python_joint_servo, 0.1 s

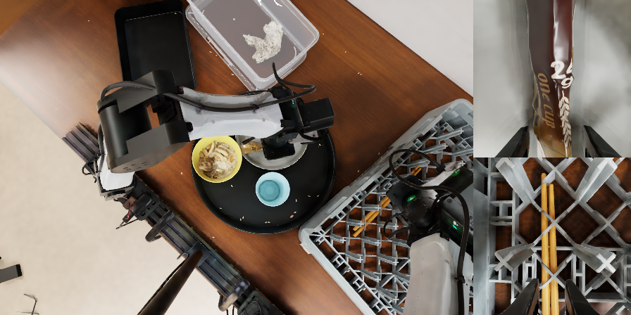R joints -1 104 68 -29 3 6, 423 -260 84, 43 -5 -90, -12 -99 -1, 19. L joints -32 117 78 -47 -1 3, 321 43 26, 4 -3 -100, -58 -81 0, 38. Camera 149 6 769, 11 11 -99, 67 -74 -1
right.servo_j([-0.017, 1.819, 1.190, -0.504, 0.050, 0.110])
right.gripper.move(0.019)
left.servo_j([-0.555, 2.043, 1.357, -0.825, -0.014, 0.054])
left.gripper.move(0.038)

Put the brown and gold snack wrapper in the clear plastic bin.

right.servo_j([-0.024, 1.817, 1.191, -0.506, 0.050, 0.112])
right.gripper.move(0.026)
left.servo_j([-0.549, 2.037, 1.343, -0.818, -0.013, 0.069])
left.gripper.move(0.032)
